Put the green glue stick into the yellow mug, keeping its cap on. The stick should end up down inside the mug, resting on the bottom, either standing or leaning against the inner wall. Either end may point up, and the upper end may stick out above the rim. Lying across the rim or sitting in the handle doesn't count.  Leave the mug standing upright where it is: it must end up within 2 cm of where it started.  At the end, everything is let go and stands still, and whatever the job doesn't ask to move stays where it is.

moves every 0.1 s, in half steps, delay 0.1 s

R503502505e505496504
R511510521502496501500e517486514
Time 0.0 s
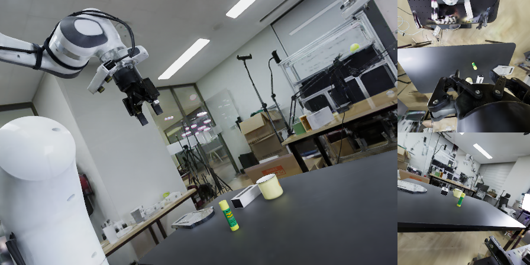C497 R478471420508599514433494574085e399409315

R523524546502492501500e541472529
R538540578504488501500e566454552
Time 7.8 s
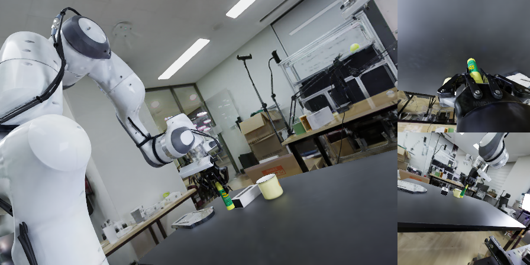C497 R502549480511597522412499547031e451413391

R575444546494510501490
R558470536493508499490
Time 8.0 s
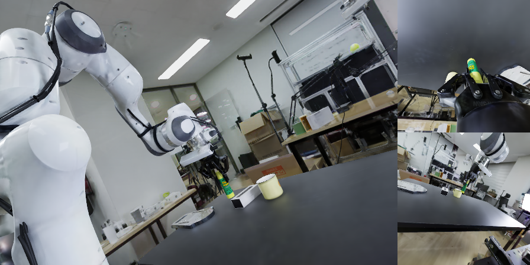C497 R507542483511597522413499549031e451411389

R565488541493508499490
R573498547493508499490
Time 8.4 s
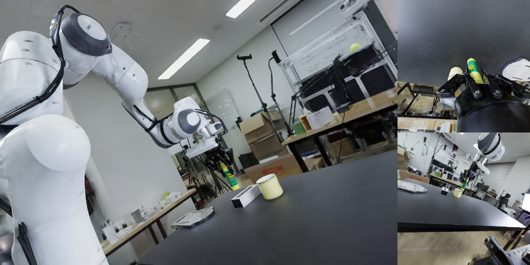C497 R516539488511597521414499551031e454414392

R576504552494508501490
R579504554494506501490
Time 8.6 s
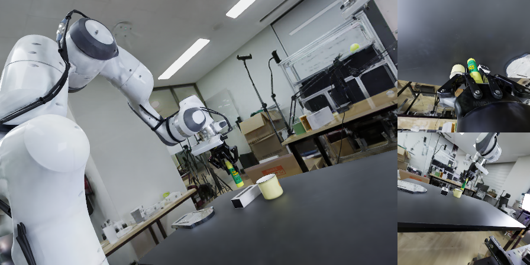C497 R521539491512597521415499552031e456417394

R584502561494508501490
R570502553494506501490
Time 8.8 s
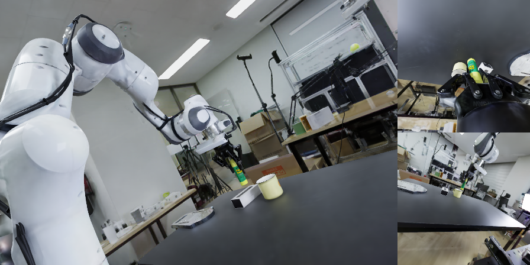C497 R526540494512597521415499553031e459420397

R574504555494506501490
R574504555494506501490
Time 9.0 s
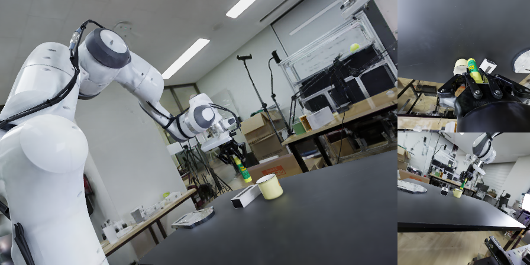C497 R531540497512597520416499554031e461424399

R574502555496506502490
R569502551496508502490
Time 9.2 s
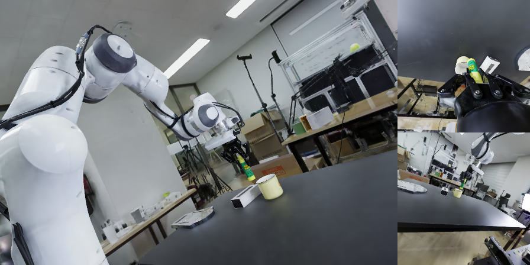C497 R536541500513597520416499555031e464427401

R550500539496506502490
R540500536494504501490
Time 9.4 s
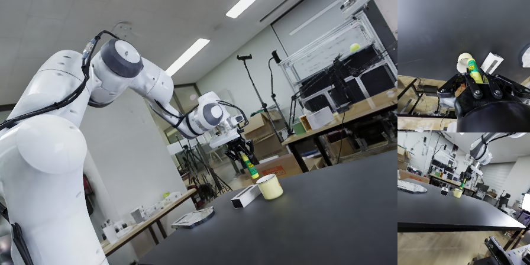C497 R541541503513597520417499556031e466431403

R533498533494504501490
R531496529496504499490
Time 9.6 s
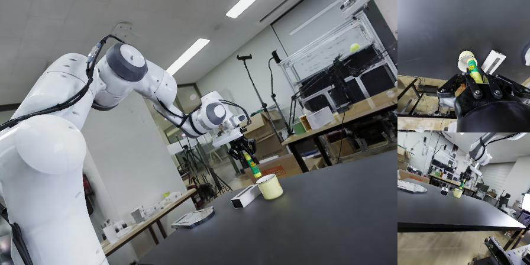C497 R544542505513597520417499556031e468434405

R529496525496504499490
R527496521494506501490
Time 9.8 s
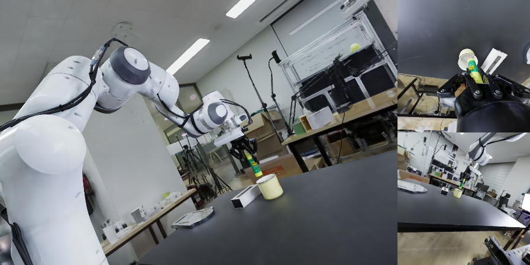C497 R545542507513597520417499556031e469436406

R524496519494506501490
R522496517496506502490
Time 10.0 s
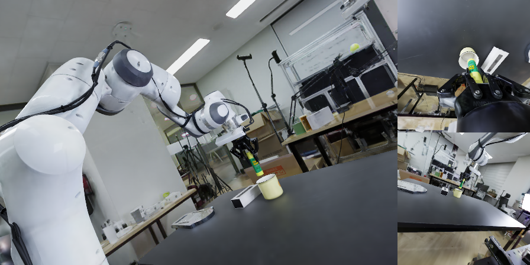C497 R547542508513597520418499557031e469438406

R522496517496506502490
R517496514494506501490
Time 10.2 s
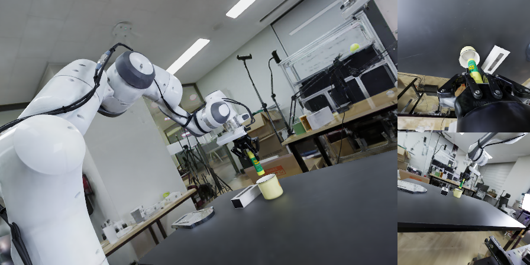C497 R548542509513597520418499557031e470440407

R511494511494504501490
R505494509496504499490
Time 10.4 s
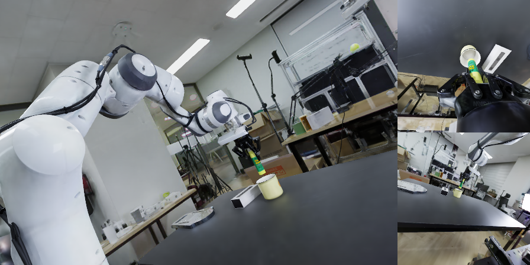C497 R550542509513597520418499557031e471441407

R502492507496504499490
R502492504494504501490
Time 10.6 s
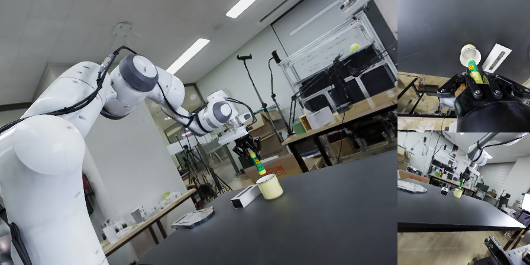C497 R550542510513597520418499557031e471442408

R500492503494504501490
R500494503496504499490
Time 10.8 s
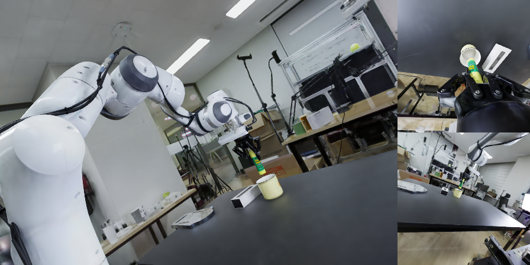C497 R550542510512597520418499557031e471442408

R502496501
hold
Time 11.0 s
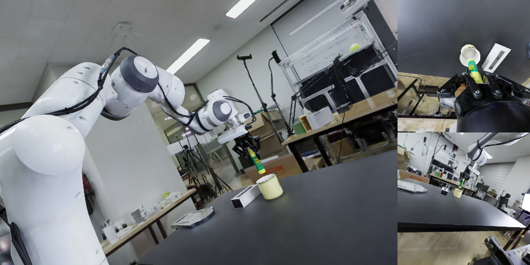C497 R550541510512597519419499558031e471443408

hold
hold
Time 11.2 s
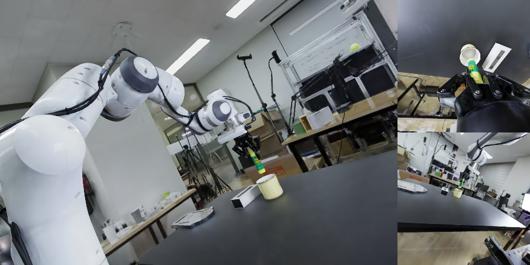C497 R550541511512598518419499559031e471443408

hold
hold
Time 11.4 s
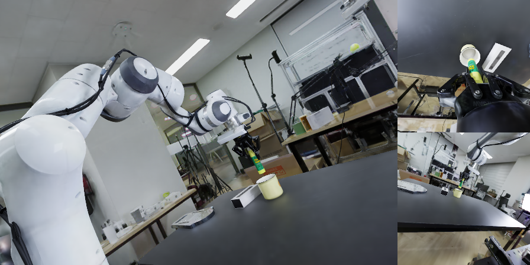C497 R550541511513598518419500559031e471443409

hold
hold
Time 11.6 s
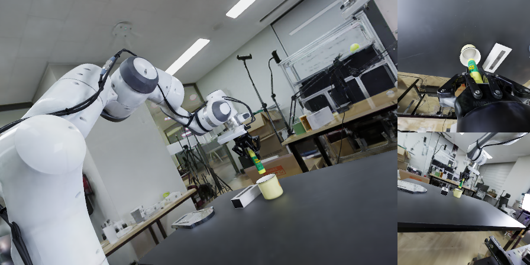C497 R550541511513598518419500559031e471443409

hold
hold
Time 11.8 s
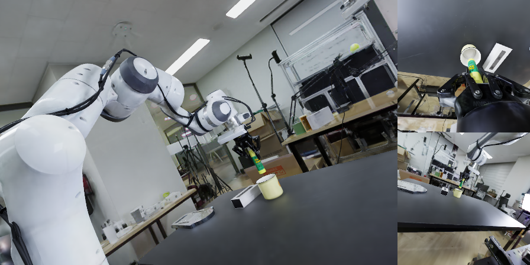C497 R550541510513598517419501559031e471444409

R498526499
R498552496
R498580496
R500594500
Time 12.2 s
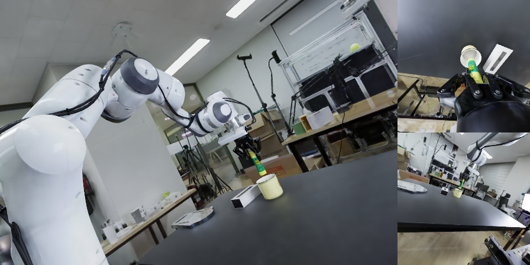C497 R550544510513598516419501558030e471445409

R502588504
R502576507
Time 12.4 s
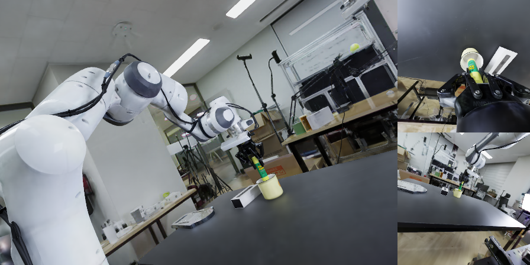C497 R550551509513598515419501559030e472448410

R501560511506500499490
R502546514507500501490
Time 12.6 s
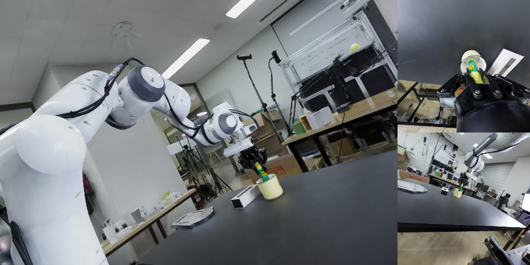C497 R550558508513598515419502558030e472450411

R502536517508500499490
R504528518508500499490
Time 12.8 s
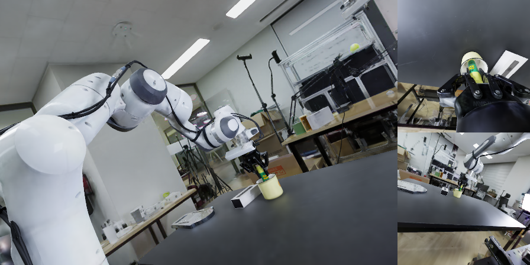C497 R550561508513598514419502558030e473452412

R504524518508500499490
R504522518507500501490
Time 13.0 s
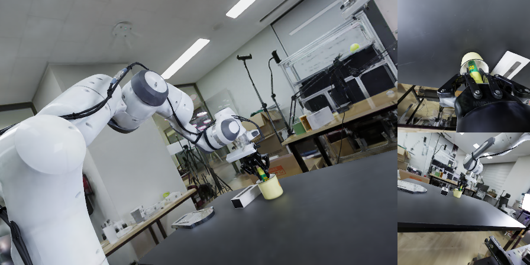C497 R550563508513598514419502558030e473454412

R504522518507500501490
R503522515507500501490
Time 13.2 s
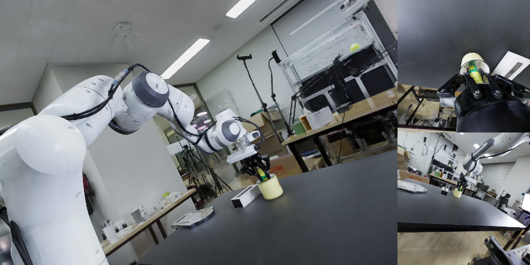C497 R550565508513598514419502558030e473455412

R503522515507502501490
R503516515508502499490
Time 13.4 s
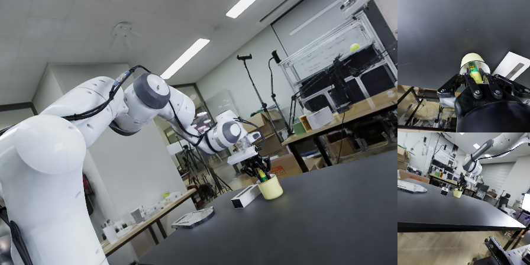C497 R550566508513598514419502558030e473456413

R505510517510502500490
R503506515508500499490
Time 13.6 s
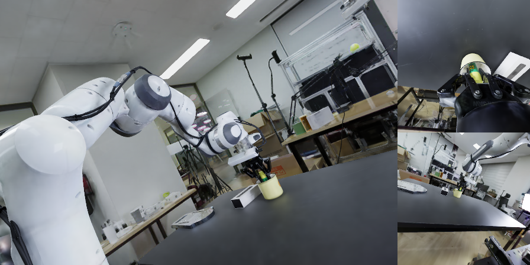C497 R550567508513598514419502558030e473456413

R502502514507500501490
R502504514507500501490
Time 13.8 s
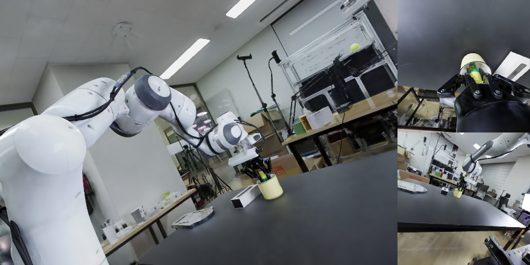C497 R550568508513598514419502558030e473457413

R502504514507500501490
R501504511507500501490
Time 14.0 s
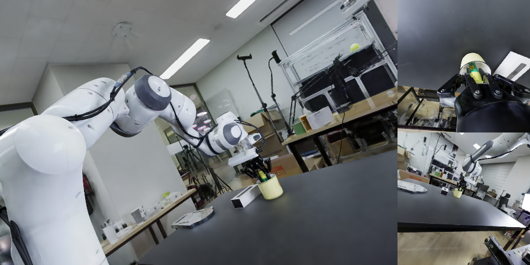C497 R550568509514598515419502558030e473457413

R502502507
R502502504
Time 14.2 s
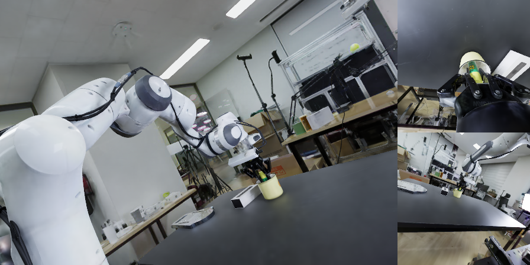C497 R550568510514598517419502558030e474457413

hold
hold
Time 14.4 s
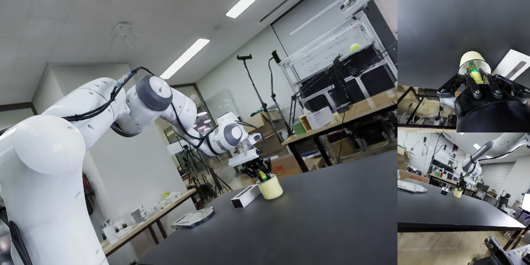C497 R550568510514597517419501559030e474457413

hold
hold
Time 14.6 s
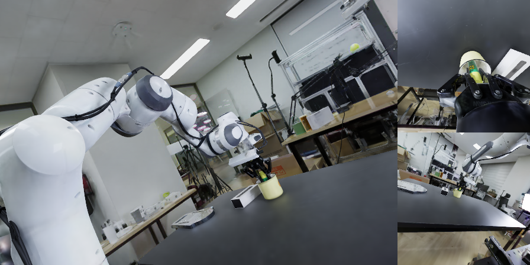C497 R550568510514597518419500559030e474457413

hold
R498502499499498502514
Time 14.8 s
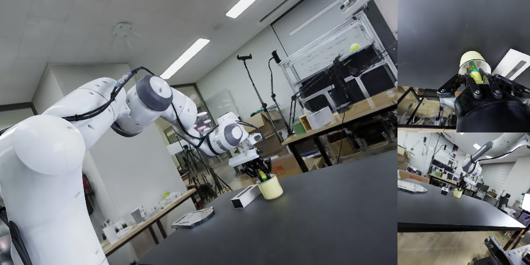C497 R550568510513597518419500559030e474457413

R498502499499498502513
R498502499499500502513
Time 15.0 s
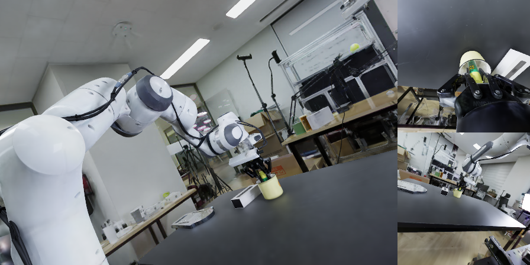C497 R550568510513597518419500559033e474457413

R500502497499500502507
hold
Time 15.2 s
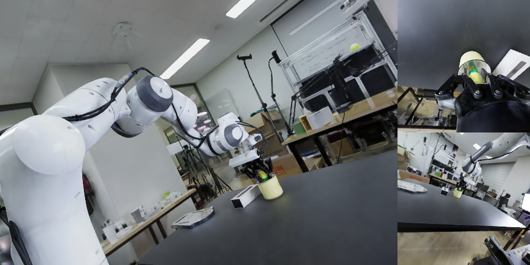C497 R550568510513597518419500559044e474458413

R501496498
R500494497
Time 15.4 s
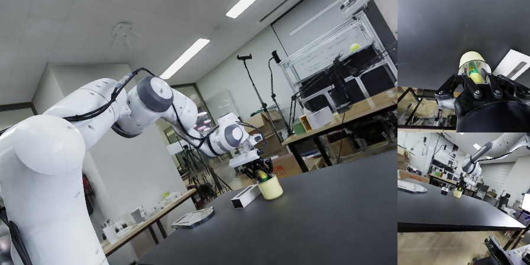C497 R550569510513597518419500559043e474458413

R498496499
R497498498
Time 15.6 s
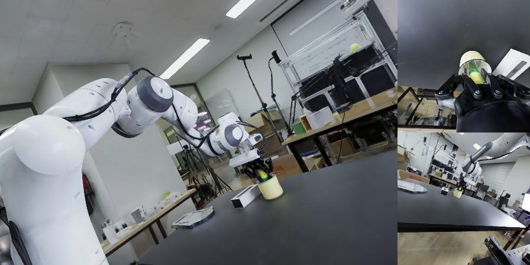C497 R550568510513597518419500559043e474458413

R495498496
R497498498
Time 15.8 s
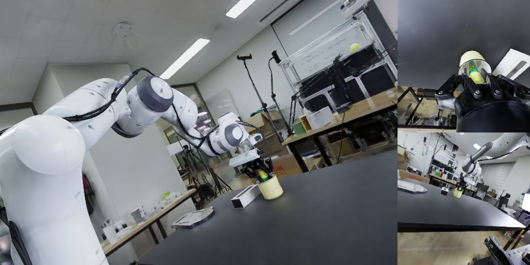C497 R550568510513597518419500559043e474458413

R497472498
R498446499
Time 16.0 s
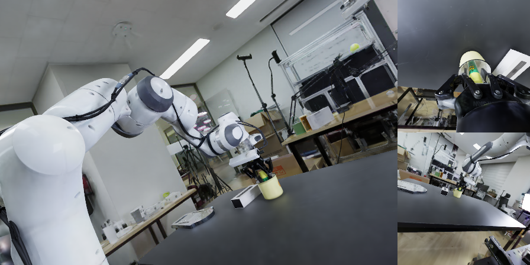C497 R550568510513598518419500559043e474458413

R498404496
R498370493
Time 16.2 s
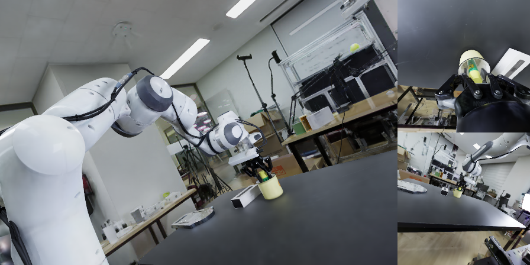C497 R550565511513598518419500559043e474457412

R496362489
R494370482
